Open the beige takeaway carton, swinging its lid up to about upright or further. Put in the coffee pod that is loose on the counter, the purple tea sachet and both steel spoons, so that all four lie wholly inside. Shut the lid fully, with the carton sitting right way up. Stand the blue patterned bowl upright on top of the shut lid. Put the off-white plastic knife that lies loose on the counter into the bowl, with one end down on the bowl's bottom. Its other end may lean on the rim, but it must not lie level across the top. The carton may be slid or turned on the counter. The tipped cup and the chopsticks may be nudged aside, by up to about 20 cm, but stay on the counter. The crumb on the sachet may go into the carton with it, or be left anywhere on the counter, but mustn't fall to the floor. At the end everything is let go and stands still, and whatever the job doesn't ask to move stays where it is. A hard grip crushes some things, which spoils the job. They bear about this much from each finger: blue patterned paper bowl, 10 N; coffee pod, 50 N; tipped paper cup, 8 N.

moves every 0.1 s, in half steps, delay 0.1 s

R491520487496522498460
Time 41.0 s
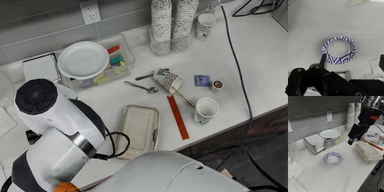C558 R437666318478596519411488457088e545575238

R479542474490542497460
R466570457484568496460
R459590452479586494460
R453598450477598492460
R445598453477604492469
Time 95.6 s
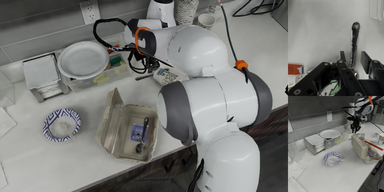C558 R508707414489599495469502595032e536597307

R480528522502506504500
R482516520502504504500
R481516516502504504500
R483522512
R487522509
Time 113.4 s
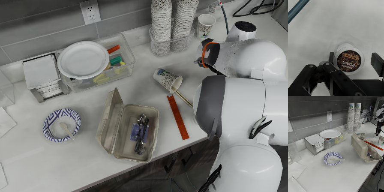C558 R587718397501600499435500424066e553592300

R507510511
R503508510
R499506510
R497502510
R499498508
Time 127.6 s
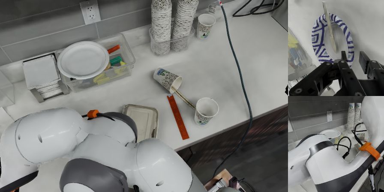C558 R405711333548570553454571447028e482616287

R500502504
R500500504
hold
hold
hold
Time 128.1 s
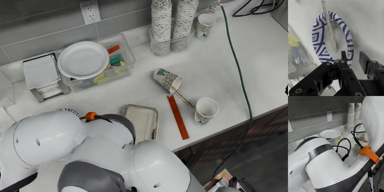C558 R404711333548568555455573449028e481617287

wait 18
R507512509
R514524519
R519536526
R519544532498500502500
R515546535
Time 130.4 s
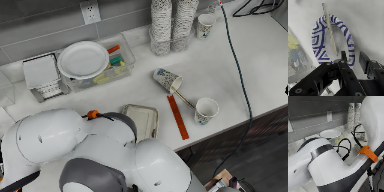C558 R407714335550568553456573448028e482618288

R511544535501498506500
R507536531503498506500
R502530526505496506500
R498522524505496506500
R498518522505496506500
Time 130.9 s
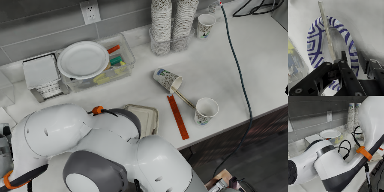C558 R411720339551569551456572447028e483619291

R500514524505498506500
R500512526505498508500
R498510524505498508500
R496510518505496508500
R495508514505496506500
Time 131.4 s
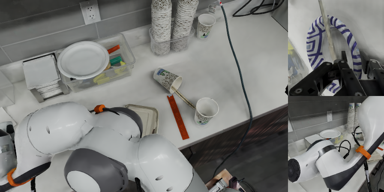C558 R413721341551569551455572447027e484619292

R495508513505496506500
R495508513505496506500
R495508513505496506500
R495508513505498506500
R497508508504498504500
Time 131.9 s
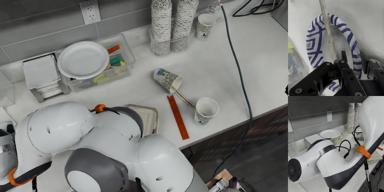C558 R412721342549569552455572447027e484618292

R499508506
R498508504
R500508502
R500508502
R500508502
